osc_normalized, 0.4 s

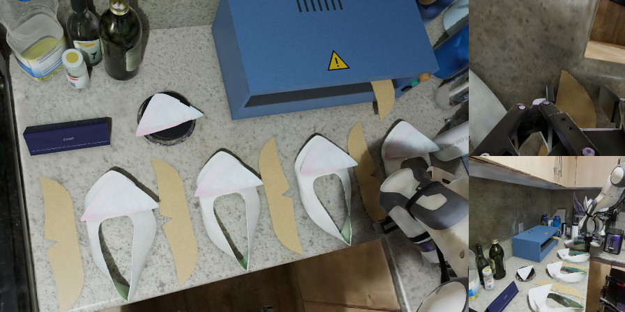R 408 -390 13, -1 1 -100, -35 94 2, 52. Camera 301 203 953, 27 -23 -94, -6 -97 22

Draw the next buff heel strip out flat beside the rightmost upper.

[0.000, 0.003, 0.075, 0.000, 0.000, 0.000, -0.17]
